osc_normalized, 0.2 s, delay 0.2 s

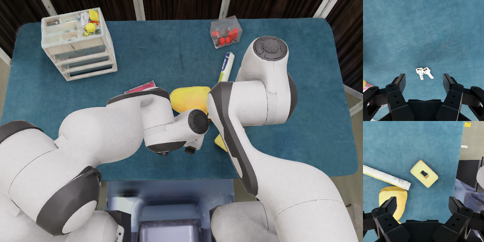R 329 -241 296, 0 -1 -100, -100 -4 1, 85. L 307 10 71, 13 35 -93, -95 33 -1, 62. Camera -4 -40 1169, 32 -2 -95, -5 -100 1

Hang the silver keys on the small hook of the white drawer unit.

[0.000, 0.000, 0.000, 0.000, 0.000, 0.000, -1.00, 0.001, 0.001, -0.003, 0.000, 0.000, 0.000, -0.46]
